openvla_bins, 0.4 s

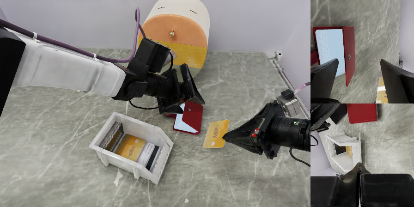R 172 73 451, -55 -5 83, 56 72 41, 0. L 100 3 568, 74 12 67, 66 -35 -66, 74. Camera 501, 3 -66 -75

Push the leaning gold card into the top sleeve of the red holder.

163 127 142 128 125 125 0 143 127 119 128 128 128 203
